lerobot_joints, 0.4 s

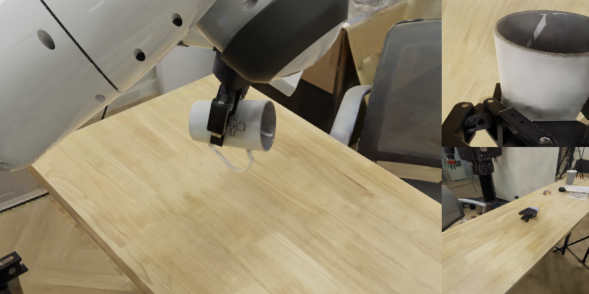R joints -13 61 44 -95 -43 137 -74, 596 315 155, -5 16 -99, -86 -51 -4, 76. Camera -7 -395 815, 51 61 -60, 77 -64 0
{"j1.pos": -13.4, "j2.pos": 60.9, "j3.pos": 43.8, "j4.pos": -94.8, "j5.pos": -43.3, "j6.pos": 137.2, "j7.pos": -74.4, "grip.pos": 90}

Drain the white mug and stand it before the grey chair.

{"j1.pos": -22.0, "j2.pos": 73.9, "j3.pos": 54.4, "j4.pos": -84.7, "j5.pos": -29.1, "j6.pos": 128.7, "j7.pos": -91.4, "grip.pos": 43}
